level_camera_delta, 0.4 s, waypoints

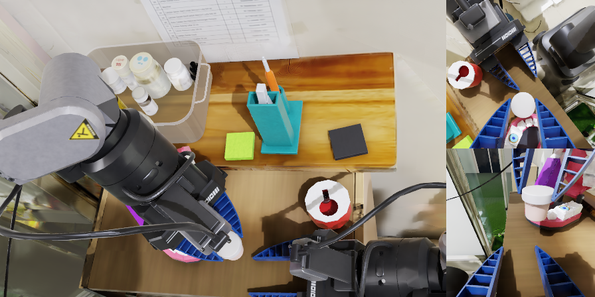R -157 733 179, -95 29 13, 14 0 99, 47. L -188 648 209, 32 90 -28, -68 2 -73, 36. Camera 717, -25 85 46, 96 28 0

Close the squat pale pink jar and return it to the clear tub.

R500500500500500500501 L470395600501446501464
